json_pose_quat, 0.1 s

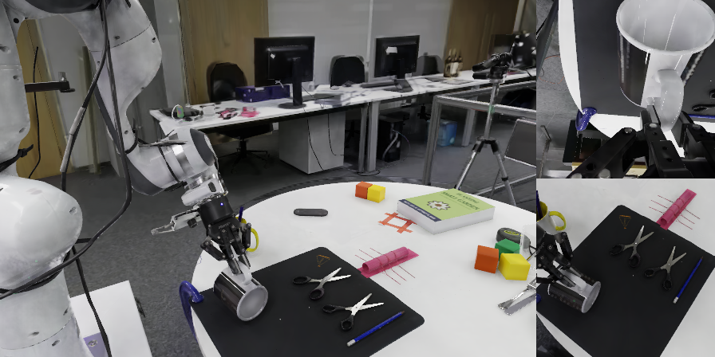R 382 64 120, 14 -60 -79, 98 21 1, 18. Camera 123 -586 615, 42 82 -37, 88 -47 -3
{"arm": {"position": [0.382, 0.064, 0.120], "rotation": [0.255, 0.594, 0.737, -0.199], "gripper": 0.018}}

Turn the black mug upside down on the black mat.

{"arm": {"position": [0.385, 0.059, 0.115], "rotation": [0.267, 0.586, 0.735, -0.216], "gripper": 0.000}}
